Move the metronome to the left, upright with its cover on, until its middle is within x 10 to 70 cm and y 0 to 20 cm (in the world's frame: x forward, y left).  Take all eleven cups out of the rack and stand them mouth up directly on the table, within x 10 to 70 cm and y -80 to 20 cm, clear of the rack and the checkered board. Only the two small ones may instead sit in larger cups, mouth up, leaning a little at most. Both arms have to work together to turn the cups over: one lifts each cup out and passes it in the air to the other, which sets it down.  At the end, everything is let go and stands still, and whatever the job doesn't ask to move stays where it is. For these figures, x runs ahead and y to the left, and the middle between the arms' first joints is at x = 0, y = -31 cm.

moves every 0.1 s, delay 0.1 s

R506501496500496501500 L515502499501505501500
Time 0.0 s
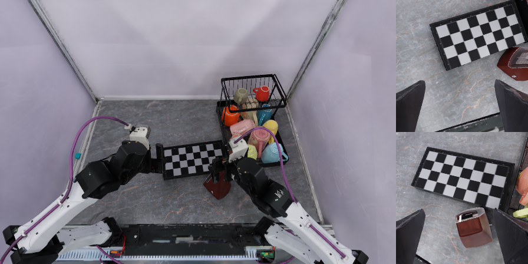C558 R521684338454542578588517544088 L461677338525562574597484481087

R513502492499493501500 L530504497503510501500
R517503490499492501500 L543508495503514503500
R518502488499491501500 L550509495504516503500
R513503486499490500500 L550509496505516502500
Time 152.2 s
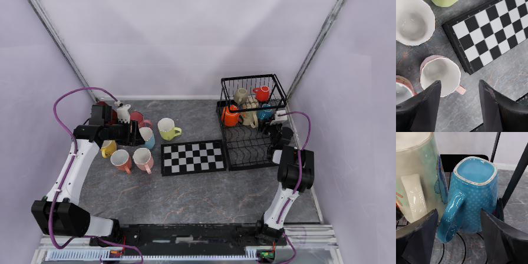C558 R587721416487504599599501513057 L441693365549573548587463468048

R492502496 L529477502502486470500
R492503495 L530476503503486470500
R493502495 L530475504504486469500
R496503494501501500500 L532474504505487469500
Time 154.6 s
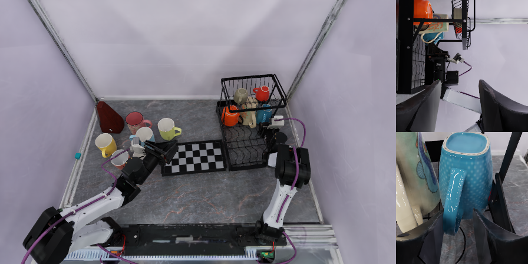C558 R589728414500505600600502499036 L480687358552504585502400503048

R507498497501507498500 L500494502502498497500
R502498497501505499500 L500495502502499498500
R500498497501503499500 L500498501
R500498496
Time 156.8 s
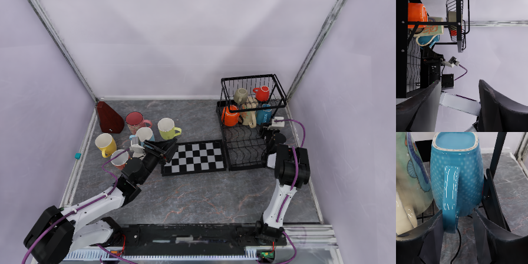C558 R591728413507505600600501493036 L480686358551501586500400501048

hold
hold
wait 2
R497499504499498500506
R494497507499496501506
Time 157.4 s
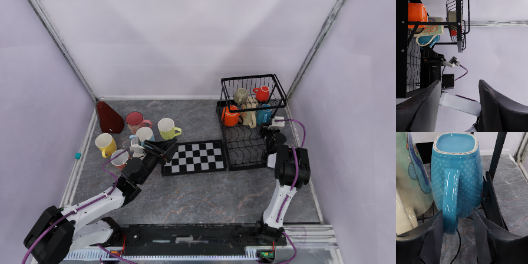C558 R591727413507504600600501493037 L480686358551501586500400501048

R494495509500496501505
R494492511501496501500
R495490510501496501500
R495493508501497501500
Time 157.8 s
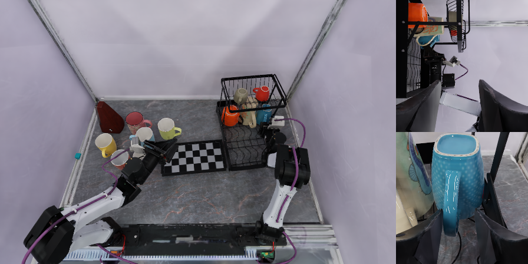C558 R591727414506504600600501494041 L480686358551501586500400501048

R496496506500497501491
R498496506500497501491
R499496506500497501479
R501496506500498501485
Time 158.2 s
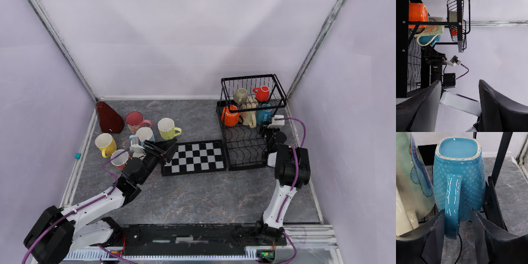C558 R591727414505504600600501495032 L480686358551501586500400501048

R500496506500498501476
R501498506500498501486
R501490503500498501491
R501483501500498501492
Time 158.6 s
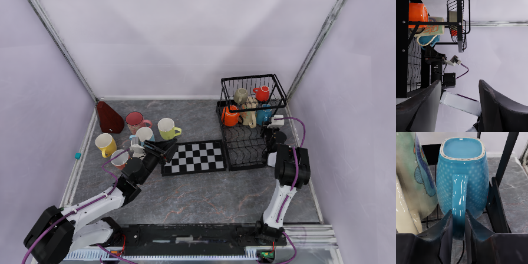C558 R590727414503504600600501497015 L480686358551501586500400502048

R499478494501497501492
R498475487503496500490
R495475480506496500490
R494473478508496499490
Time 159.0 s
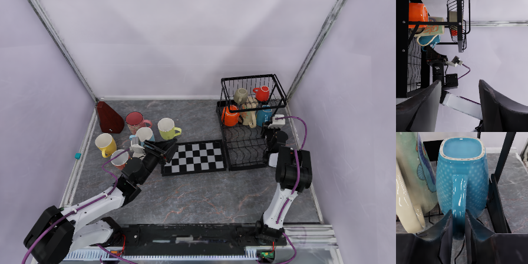C558 R589726411502509600600502498015 L480686358551501586500400502048

R494470477509496498490
R494467475510495498490
R496462474510495498490
R498458475510496498490
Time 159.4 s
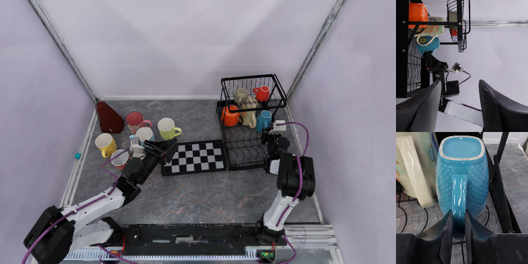C558 R587726402500511599600503500015 L480686358551501586500400502048

R500457475507497500490
R499460474504498502490
R501463469500500505490
R502467465496502508490
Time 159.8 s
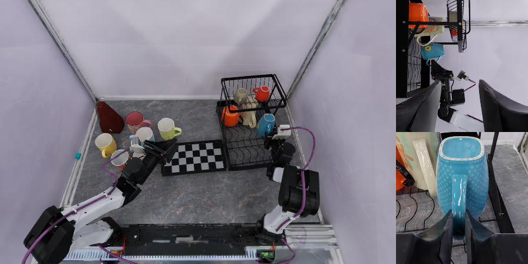C558 R588718392499510599600503501015 L480686358551501586500400501048

R503472465494504511490
R498468465491505515490
R491466466488506518490
R480467469484507521490
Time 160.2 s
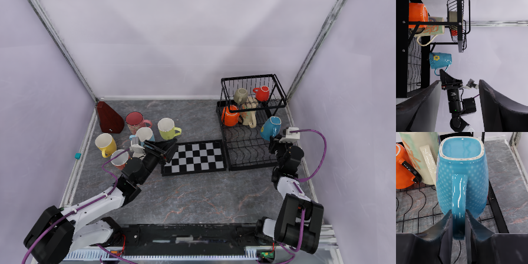C558 R588708380503516599599511496015 L480686358551501586500400501048

R473463473484508523490
R466462480484509524490
R459467482483508525490
R458474486482508524490
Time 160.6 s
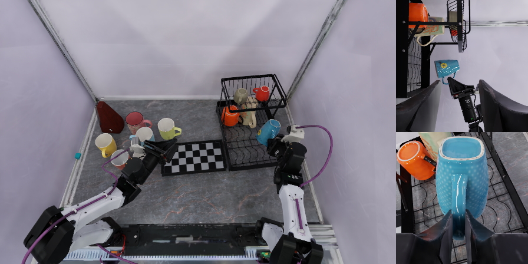C558 R579698370504532595595527487015 L480686358551501586500400501048

R460476490483509523490
R469479494487510519490
R469478498489510518490
R468478502489510518490
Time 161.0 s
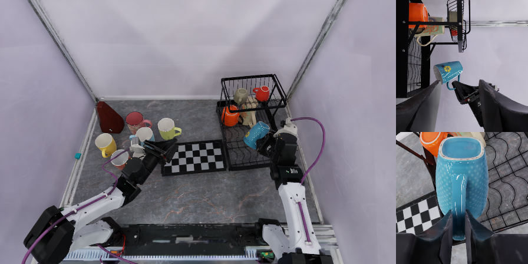C558 R565692365499548588589541478015 L480686358551501586500400501048

R470478504491509517490
R466475506491509518490
R464474506491510519490
R466475507492509517490
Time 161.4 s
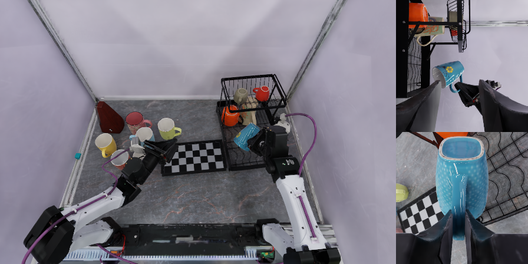C558 R555689364496559580582549468015 L480686358551501586500400501048

R463476507491509518490
R462477506490509519490
R465479506491509517490
R462478506490509518490
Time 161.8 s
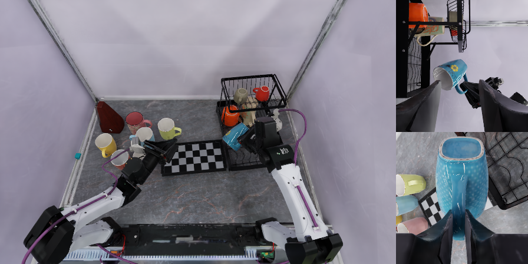C558 R543684363490567573573555459015 L480686358551501586500400501048

R460478505489509519490
R464479506490509517490
R460479506490508518490
R457480504488508519490
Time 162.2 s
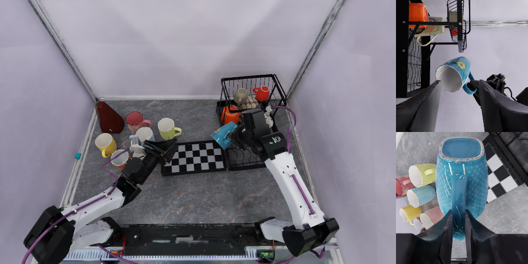C558 R532680363484573566563559449015 L480686358551501586500400501048

R459481503489507519490
R459482503489506519490
R465485502490506517490
R468486502490506515490
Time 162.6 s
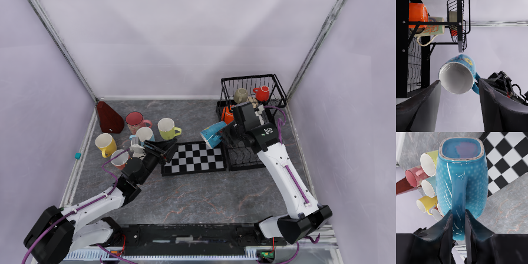C558 R521676363477577559552561440015 L480686358551501586500400501048

R471487503492505514490
R475489503493504512490
R479489503495503510490
R481488505497502508490
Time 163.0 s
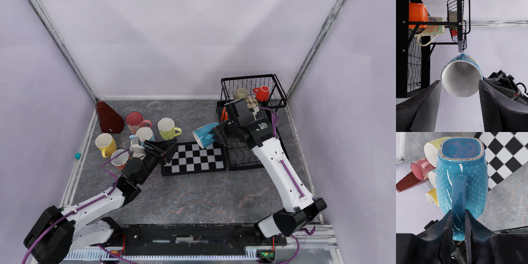C558 R515674362472580554544560433015 L480686358551501586500400501048

R482488506499501507490
R482488507499501507490
R482489507499501507490
R483489507499500507490
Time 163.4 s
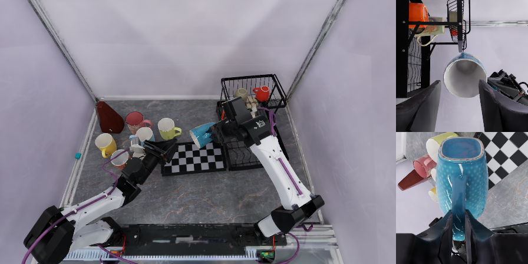C558 R512673362471580553542560432015 L480686358551501586500400501048

R485490506500500506490
R488491506500500505490
R489492505500500505490
R490491506500500505490
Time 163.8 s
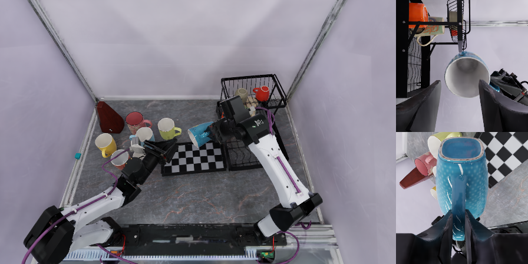C558 R511672363469580552541560431015 L480686358551501586500400501048

R490492506500500505490
R490492506501500504490
R491493505501501504490
R494495503
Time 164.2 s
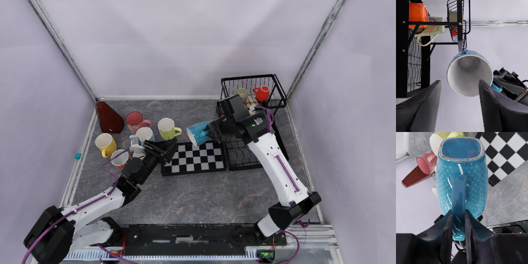C558 R509672363468579552539561431015 L480686358551501586500400501048

R496496502
R498496503
R499497503
R499498503
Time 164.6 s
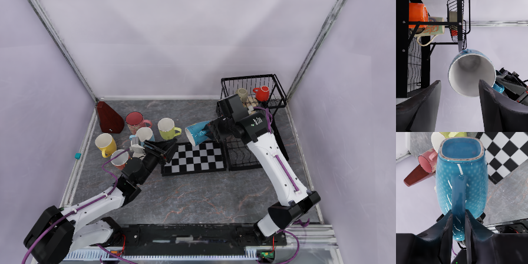C558 R508671363467579551538561430015 L480686358551501586500400501048

R499498503
hold
hold
hold
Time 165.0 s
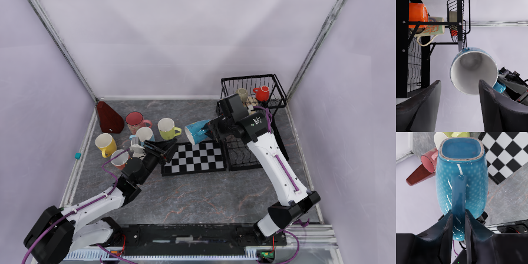C558 R508670364466578552537562431015 L480686358551501586500400501048

hold
hold
L508499506501498499511
L516499512502497497511
L526501516502497497508
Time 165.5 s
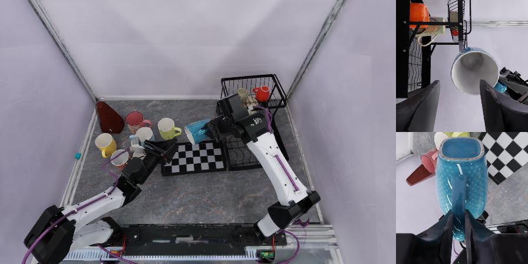C558 R508670364466578552537562431015 L480688359550503586501400503054

L530493517504498496500
L522479514507498494500
L519472513507498493500
L516473512507498493500
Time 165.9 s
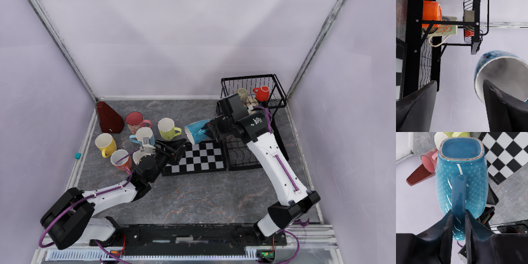C558 R508670364466578552537562431015 L488695363549507587504400506058

L518476512505499494500
L515480508504500495500
L512481507504500496500
L511481506504500495500
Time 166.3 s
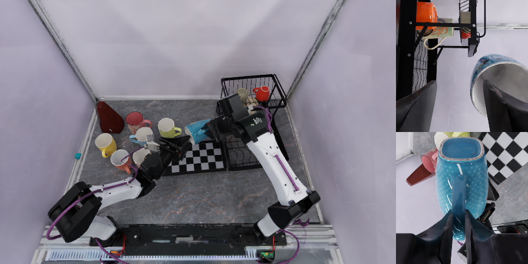C558 R508670364466578552537562431015 L492694366549505587503400504058

L513482507504500496500
L513484506504500496500
L511482505504500496500
L510482505504500495500
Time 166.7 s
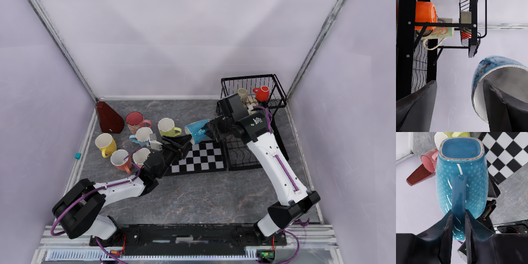C558 R508670364466578552537562431015 L494694367549506587503400505058

L511482505504501495500
L510482504504501496500
L508482503504501496500
L506480501504501495468
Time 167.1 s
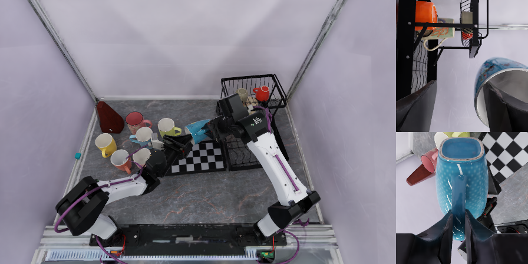C558 R508670364466578552537562431015 L496695368549506587503400505058

L506480501504501495468
L506481501504500496476
R501498499 L505489501
R501498499 L504490501
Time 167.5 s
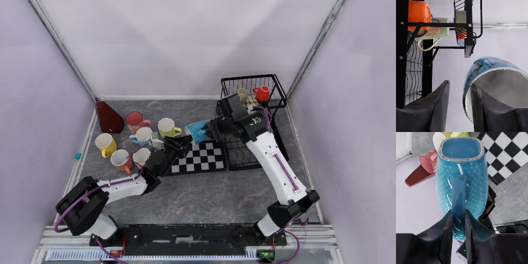C558 R508671364467579552538561431015 L496692368549502587501400502027

R501498499 L503492501
R501498499 L501497501
R501498499 L500500500500500500484
R501498499 L500501500500500500484
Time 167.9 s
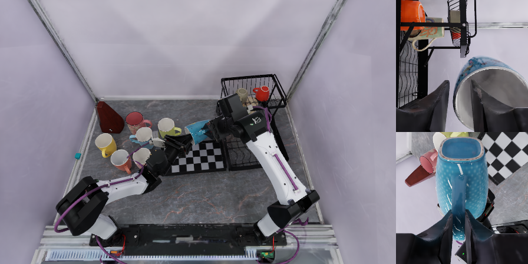C558 R508671364467579552538562431015 L497690368549500587499400501025

R501498499 L500501500500500500487
R501498499
R501499499
R501499499
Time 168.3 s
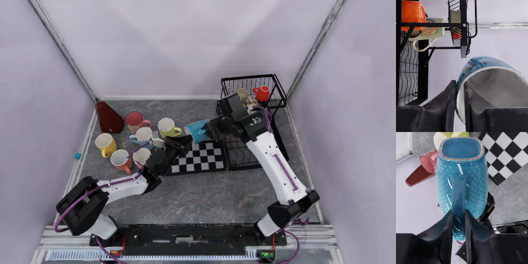C558 R508671364467579552538562431015 L497690369549500587499400501010

R501499499
hold
L500500500500501500490
L500500500500500500490
L500501500499500500493
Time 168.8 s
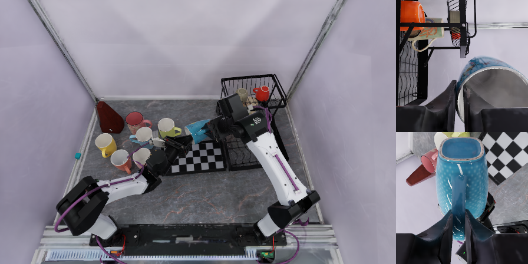C558 R508671364466578552537562431015 L497689369549500587499400500008

L499501500499500500493
L500501500499500500493
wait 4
R500500500500499500514
R500500500500499500510
R500501499499499499509
R501507497497499498500 L499492501503500497494
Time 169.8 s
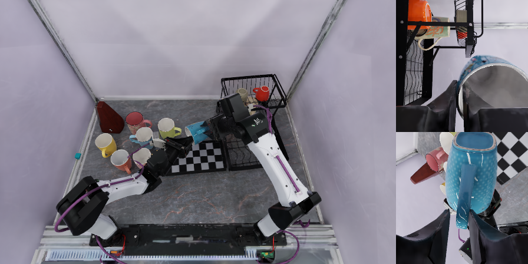C558 R507668364465576555536565433025 L497692368549505587502400504007

R500510499496500497500 L500488500504501496494
R501510500496500497500 L500487500505501496494
R501510500496500497517 L500486499505501496494
R501509500496500498518 L501486498505501496494
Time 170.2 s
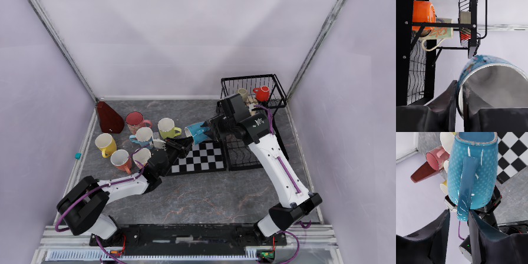C558 R508668364464576555536565433027 L497693369548506587503400505007

R501509499496500498514 L500486498504501496494
R501509498496500498500 L500487498504500496494
R501507498497500498500 L499491499502500497494
R501503499 L499494499
